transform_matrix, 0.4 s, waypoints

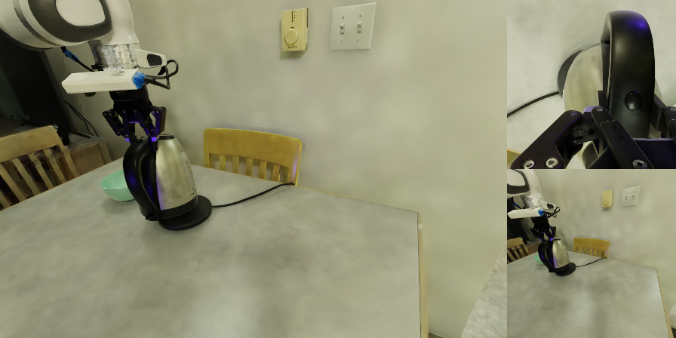R 629 38 241, 0 1 -100, -39 92 1, 42. Camera 278 -465 443, 77 46 -45, 48 -87 -7
matrix: -0.922 -0.388 0.002 0.629 -0.388 0.922 0.010 0.038 -0.006 0.008 -1.000 0.241; gripper: 0.042

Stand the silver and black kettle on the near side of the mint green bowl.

matrix: -0.986 -0.157 0.048 0.485 -0.157 0.988 0.005 0.161 -0.048 -0.003 -0.999 0.244; gripper: 0.001
